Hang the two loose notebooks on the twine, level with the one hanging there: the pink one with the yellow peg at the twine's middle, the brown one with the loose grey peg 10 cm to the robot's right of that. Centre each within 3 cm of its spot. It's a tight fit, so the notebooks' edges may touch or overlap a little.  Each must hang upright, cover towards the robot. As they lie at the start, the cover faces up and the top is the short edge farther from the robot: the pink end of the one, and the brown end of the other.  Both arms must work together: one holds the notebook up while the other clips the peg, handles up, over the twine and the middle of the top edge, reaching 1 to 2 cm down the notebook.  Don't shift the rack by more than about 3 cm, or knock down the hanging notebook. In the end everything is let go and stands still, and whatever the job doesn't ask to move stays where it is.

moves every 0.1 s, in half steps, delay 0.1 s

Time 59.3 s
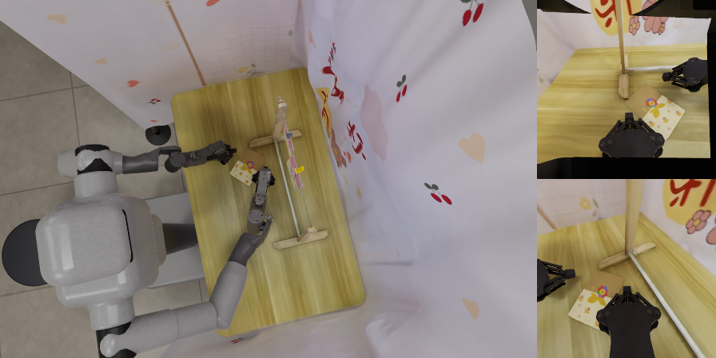C583 R495852306515554583598500482000e458777186 L466854323580554527530502405000e338790299

R494512501 L500500502
R494510501 L501502504498498500500
R494508499
R494506499
R496506499
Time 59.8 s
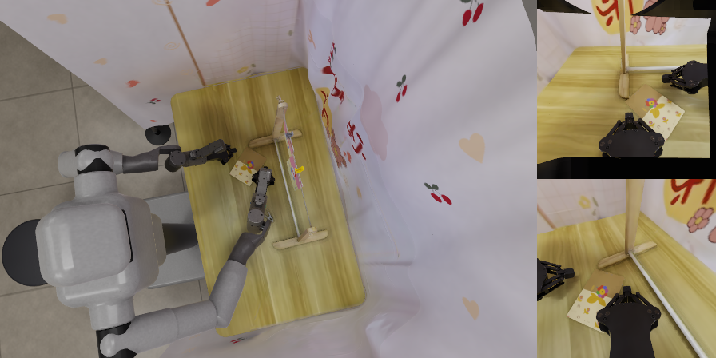C583 R495854307515554583598500482000e458778187 L466854323580554526531500405000e338790299

R496506499
R496506499
R496502501
hold
hold
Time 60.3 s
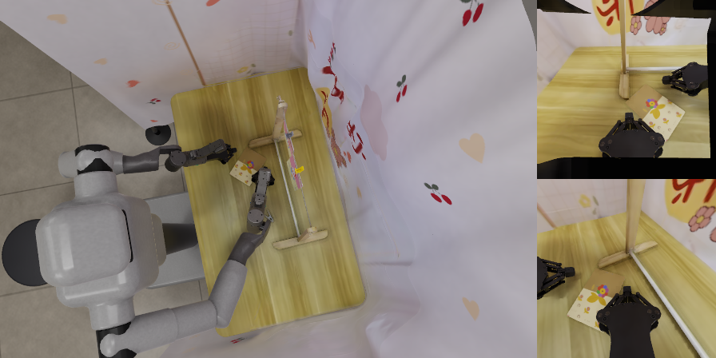C583 R494854307515554583598500482000e457778188 L467854323580554526531500405000e339790298

R498512502 L504510499
R499522504 L508522498
R496528503 L510528498
R498528502 L511528496
R500518502 L507518497
R498518502 L507516495
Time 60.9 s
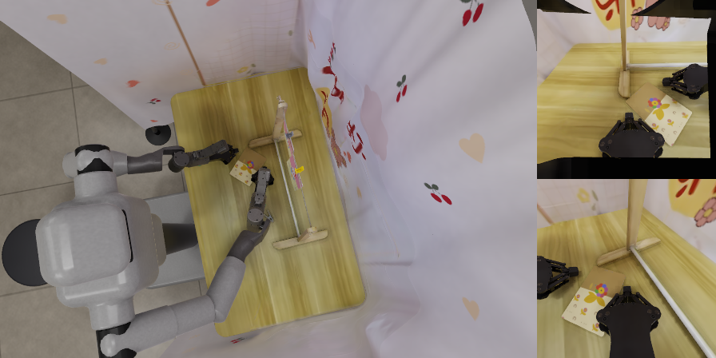C583 R494859308514554583598500483000e455780191 L468859324579555527532500405000e342792298

R496520503 L507520493
R487516505 L512514488
R485506507 L515504485
R477502498 L503502485
R473502489500498500500 L487502486500502500500
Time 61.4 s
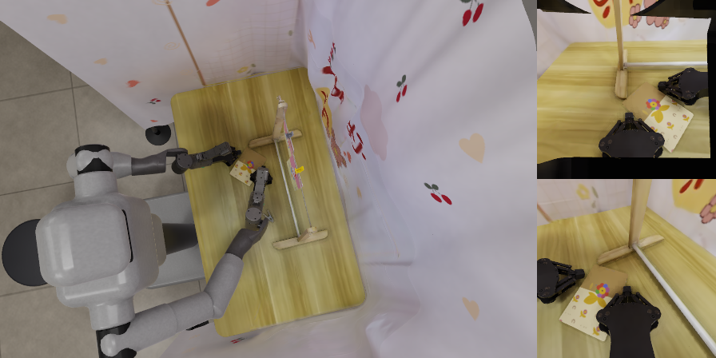C583 R492862309515554583598500482000e454781193 L471862322580554527532500405000e344794298

R470502483 L479502486500504500500
R470502483500496500500 L476502482498506502500
R470502483 L478502482498506502500
R470502483 L479502484500506500500
R475502486498498502500 L483502485
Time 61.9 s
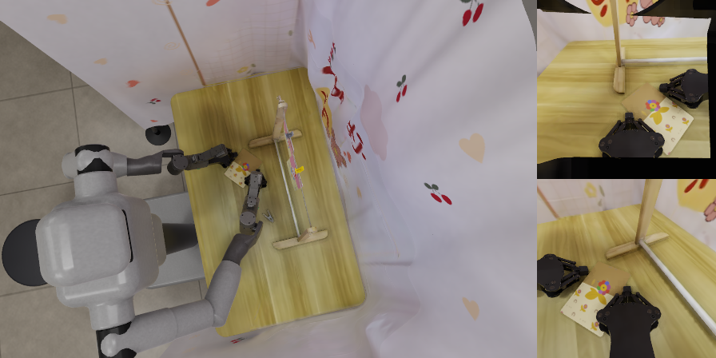C583 R486862305514554583599499484000e454782186 L466862320580554525529500404000e340792298

R475502486 L481502485498504500500
R473502485500496502500e491512473 L481502483498506500500
R470502481e488512470 L479502484
R470502481 L479502484500504502500
R470502483 L478502482500506502500
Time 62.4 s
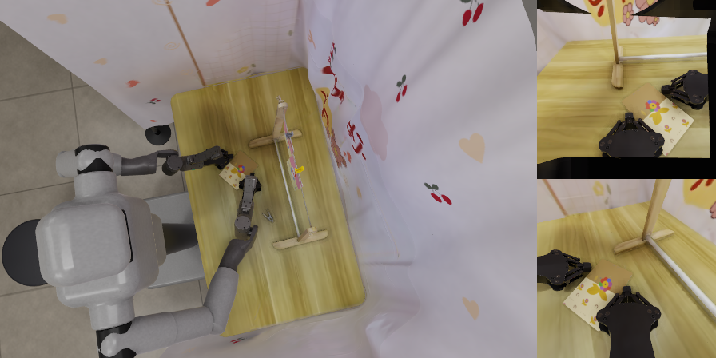C583 R481862302512554583599500486000e453783181 L463862318581554523527500404000e337789298

R470502483498498500500 L478502482498506500500
R475502486 L481502485
R475502486 L481502485500504500500
R472502483500496500500 L481502483500506502500
R470502481 L478502482
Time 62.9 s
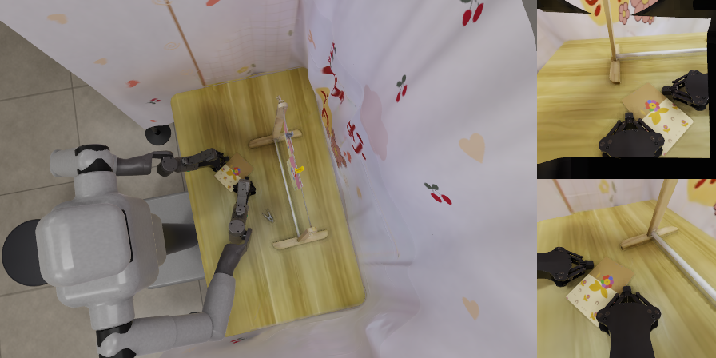C583 R475862298511554583599500487000e452784175 L458862316582554520524500403000e334786299

R470502483 L478502482498506500500
R470502483 L478502482
R470502481500496502500 L478502482500504500500
R475502485 L481502483
R475502486 L481502483498504502500
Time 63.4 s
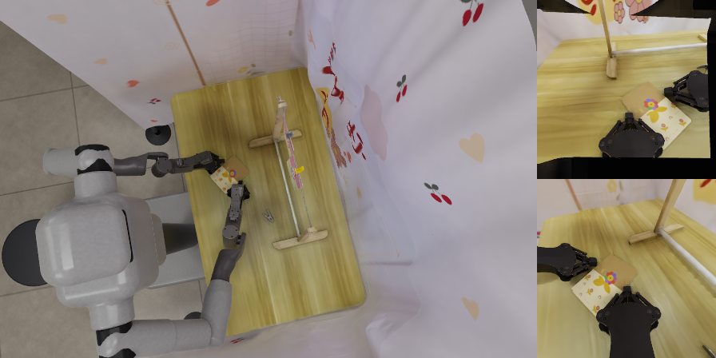C583 R469862293510554584599500489000e452784170 L454862313582554518521500402000e331783299

R473502485 L481502483498506502500
R470502483 L478502482500506500500
R468502482498496500500 L478502482500506500500
R468502482 L478502482
R470502483e484508479 L478502482498506502500
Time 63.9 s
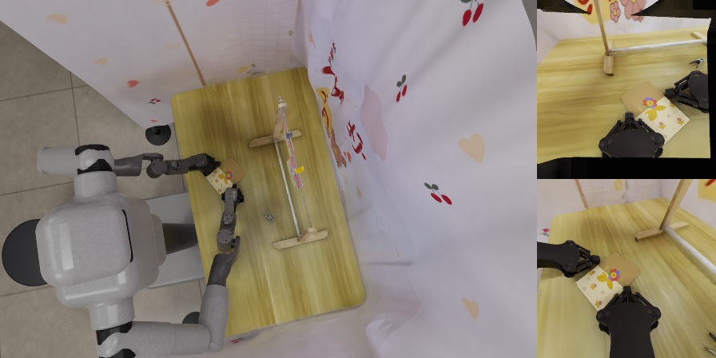C583 R463862290508554584600500490000e450784166 L449862311583554515518501402000e328780299

R475502485e484508481 L481502483
R475502485 L481502483e490488492
R473502485500498502500 L480502481500504500500e488488490
R470502483 L478502482498506500500
R468502484500496502500 L478502482498506500500
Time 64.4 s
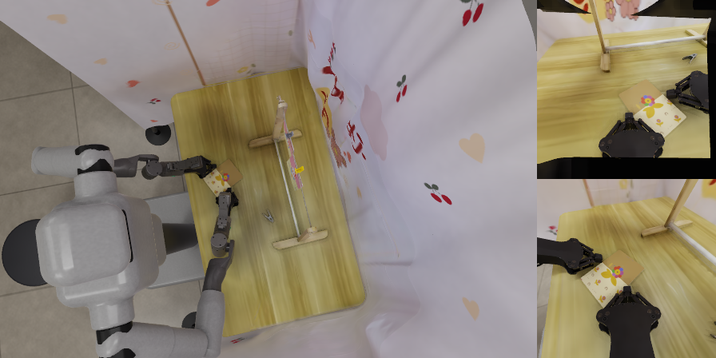C583 R458862287508554584600500491000e448785162 L446862308583554513515501401000e326777299

R466502484 L478502482
R468502484 L478502482500504500500
R471502485 L481502483498506500500
R471502485498496500500 L481502483
R468502484 L480502481500504502500
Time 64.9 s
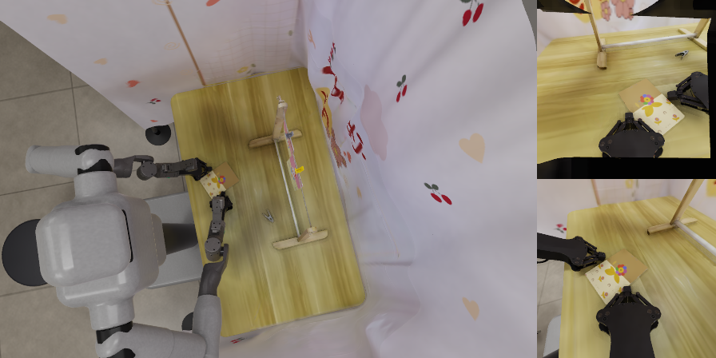C583 R451862283506554584600500493000e446784158 L441862305584554510512500401000e323774299

R468502484 L478502480500506502500
R468502484 L478502480
R470502483500498502500 L478502480
R473502485 L480502479498504500500
R473502485 L480502481498506500500
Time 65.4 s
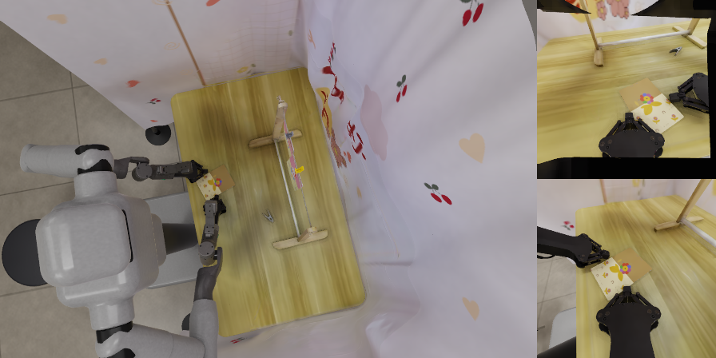C583 R445862279505554584600500494000e445784154 L437862302584554508509501400000e321771299

R480502490 L487502486
R482502491498496500500 L487502486
R482502491 L487502484
R480502490e486504489 L485502485498504502500
R482502489e483506487 L487502484
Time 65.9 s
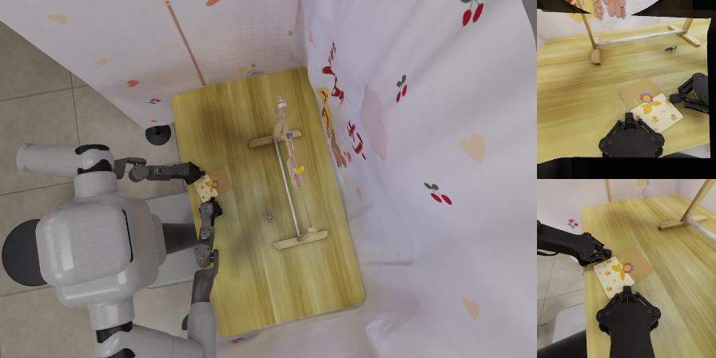C583 R441862277504554584600499496000e444784152 L434862301584554506507501400000e320769300

R482502491 L487502486
R484502493 L487502486
R486502492 L487502486498504500500
R486502492 L489502486
R488502492 L489502486e497494493
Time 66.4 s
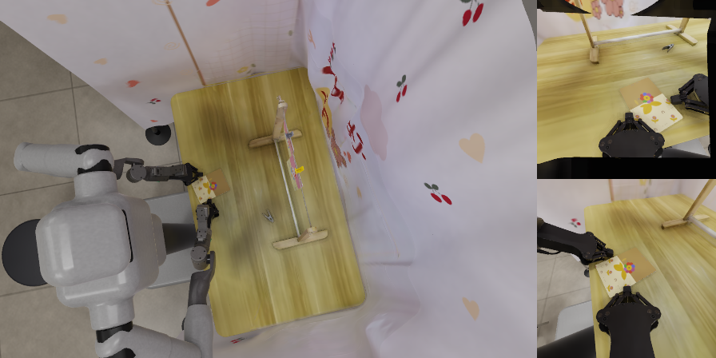C583 R438862276504554584600499496000e442785151 L432862299584554505506500400000e320768300

R489502494 L491502487
R489502494500498502500 L492502489
R489502494 L492500489
R489502494 L491502487500504500500
R489502494 L492502489
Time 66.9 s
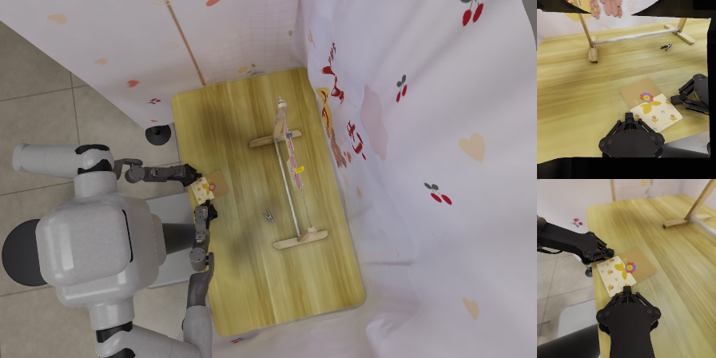C583 R436862274503554584600500496000e441784150 L431862298584554504505501400000e319767299

R489502494 L492502489
R489502496 L491502487
R489502496 L491502487
R489502494 L489502488
R489502494 L489502488
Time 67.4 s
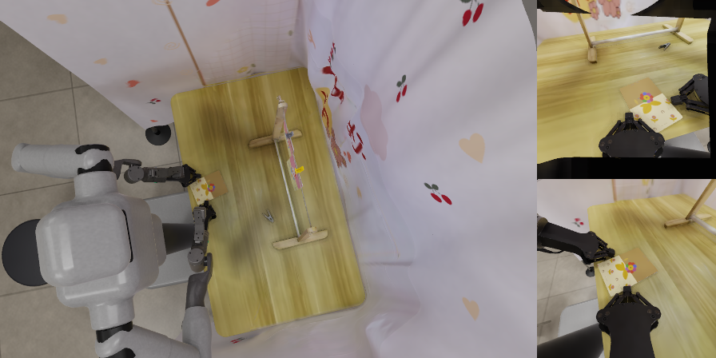C583 R435862274503554584600500496000e441784149 L430862298584554504504501400000e319767299

R489502494 L491502487498504502500
R491502496 L494502489
R493502497 L494502491
R495502497 L494502491
R495502497 L494500491
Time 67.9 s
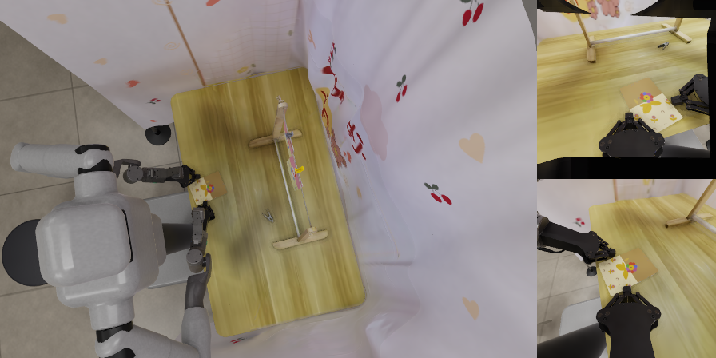C583 R434862273503554584600500497000e441784148 L429862297584554503503501400000e319766299

R496502499 L497500493
L498502492
L499502494
L499500494
L499500494
R485500497 L490500492
R474500493 L482500489
R466502490 L475502488
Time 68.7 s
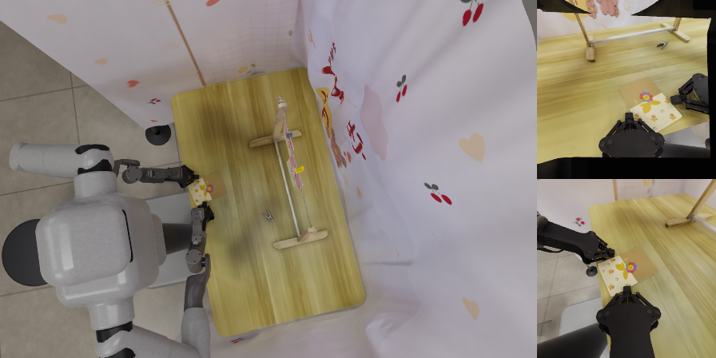C583 R433862273503554584600500496000e440785148 L428862297584555503503501400000e318765299

R462502493 L476502490
R462502493 L476502492
R462502491 L478500490
R462502491 L477500488
R464502491 L475502488
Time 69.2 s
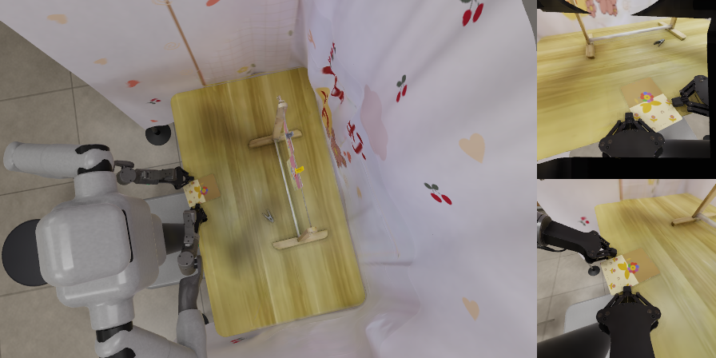C583 R426862271503554584600500496000e438785147 L423862295584555502502501400000e317762299

R463502489 L475502488
R466502490 L479502488
R479492488 L485492499
R493484483 L491484508
R507462482 L495462517
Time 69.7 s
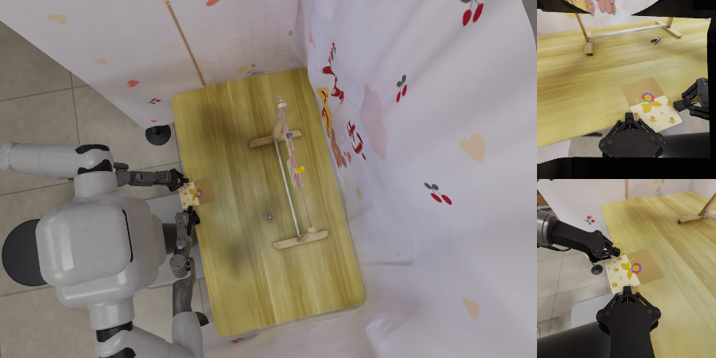C583 R419861268502554584600501497000e436785145 L418861293583555502502500400000e315759298

R511446482 L497444525
R519454492498498500514 L495458517505502495514
R526470499496496501507 L494478509509506494508
R536476505496496499505e509488492 L493492505511508494506
R534476506494498499500e507490495 L493492507511508494500
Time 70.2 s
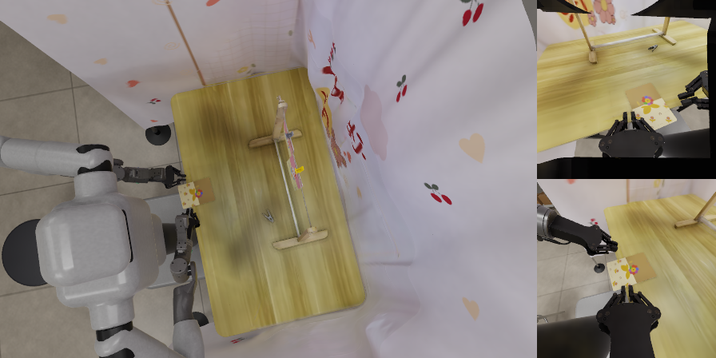C583 R421853265499557582600502500007e438780140 L416853295585553500498503400008e313752301

R534476506494500499500 L491492508511506494500
R523480504 L494494509509504496500
R527482503498498498500 L493496507509504496505
R527482503494496501500 L495494507513506493505
R536478505494496499500 L491494506513508493500
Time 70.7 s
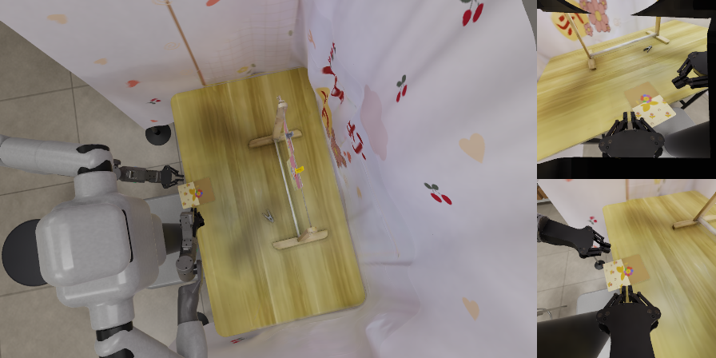C583 R425849266497560580600503502005e440778139 L415852295587549499493510401008e313751301

R536476505494496499500 L491494508513508493500
R531478504 L493494507511506496500
R532478506495496497509 L493496507511508496506
R531482502493494497509 L491494506513510493506
R536478507493494497506 L489496508515510493500
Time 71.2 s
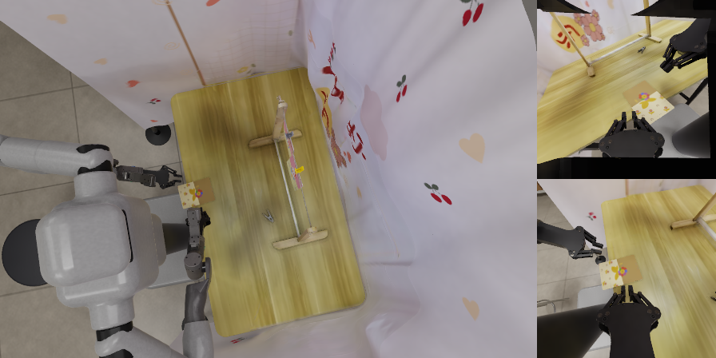C583 R431846266493565575600504506008e445775140 L413850294589545496485520403013e313750301

R534478506494494499500 L491496508515508493500
R526482507 L496498509509504496500
R527484505497498496505 L495498507509506496507
R529486503493494497505 L493496505515510493507
R538482505493492495500 L491498506517510493500
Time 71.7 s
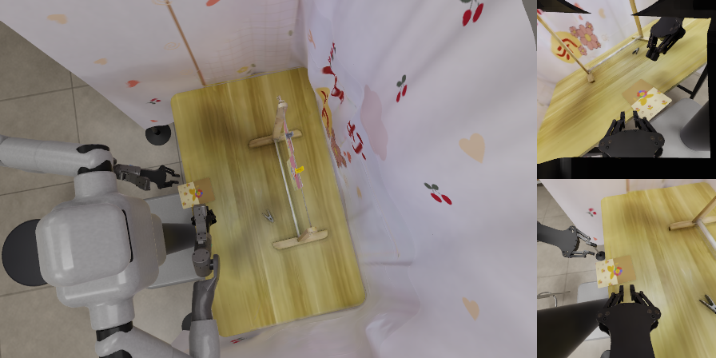C583 R436842266489570571599505511016e450772142 L410850293591542492477532408021e313750301

R536484505493494495500 L493500507515508495500
R535486503493494495505 L495500507515510495506e502504510
R535486503493492493505 L495500507517512493506e502506510
R539486503493492493500 L493500505517514493500
R529488505495494495500e512492512 L495500507511508494500
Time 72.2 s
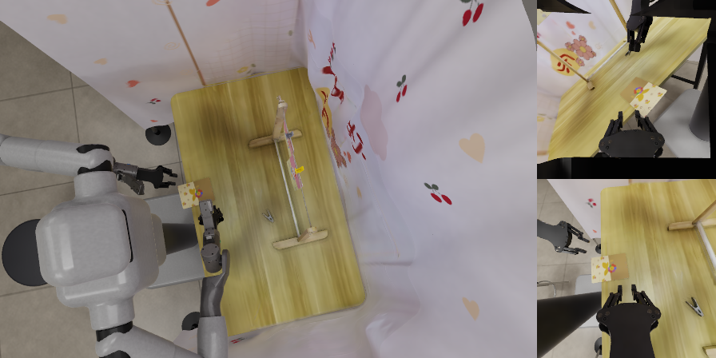C583 R442840266486575565598503518022e455768145 L407850293591539487469544416028e313751302

R533490504493494493505e513492514 L497502507513508493506
R533492502491492494505 L497502505517512493506
R539490503492492491500 L495504507519514492500
R529492503495496495500 L498502509511508496500
R525498501493494495505 L500502508511508496507
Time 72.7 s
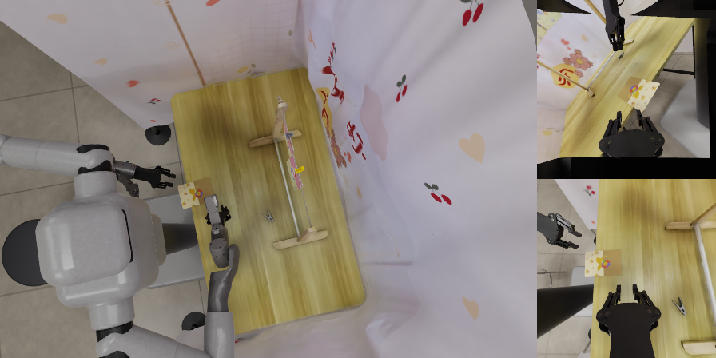C583 R449838266485580558597500525027e459765149 L405851292591537482462556427035e314752302

R528500499490492492505 L497504505517512493507
R538498499490490490500 L495506505519514492500
R525498501495494493500 L500504508511508494500
R527500501495494493506 L502504508511508494506
R528504499490492492505 L501506504515512493506
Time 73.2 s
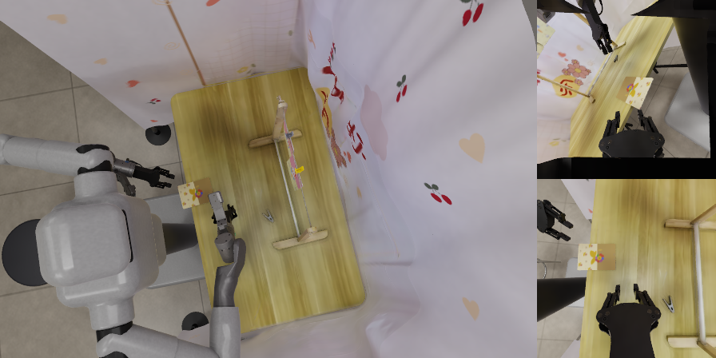C583 R455838265485585551595498532033e464761154 L403853291590536476457566438042e314754303

R538502499490492490500 L499508504517514493500
R527500501493494493500 L501504506511510494500
R526502499493494493506 L502504508511508494500
R528504499490492490506 L503506504515512491500
R535506499490492490500 L501508504517514491500
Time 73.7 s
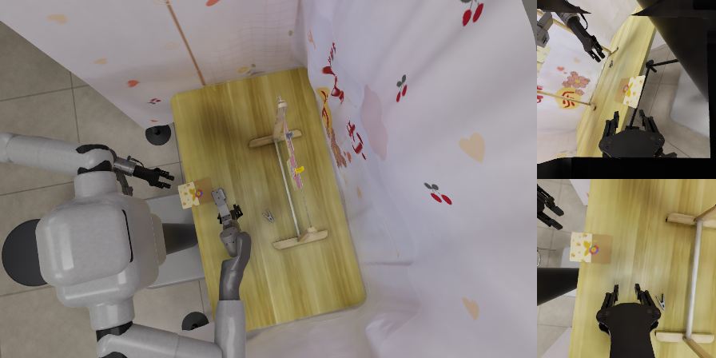C583 R461840264487590543592495539040e468757160 L402855290589535470454575452047e315756304

R527504501492494491500 L503504504511510492500
R528506499492494491500 L502504502511510492500
R528506499490494492500 L504506499513512491500
R535506499490494490500 L504506501512512489500
R531506500490494492500 L504506501510510490500
